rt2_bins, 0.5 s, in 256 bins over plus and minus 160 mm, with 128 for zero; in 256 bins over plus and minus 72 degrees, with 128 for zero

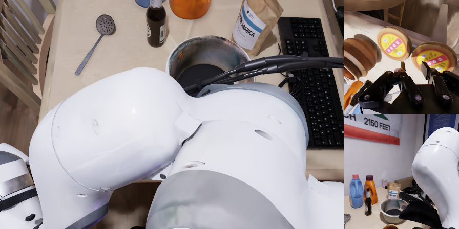R 304 464 66, 48 -28 -83, -21 88 -42, 40. Camera 100 213 853, 43 -1 -90, 8 -100 4

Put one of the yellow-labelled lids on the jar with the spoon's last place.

0 107 111 124 98 114 157 140
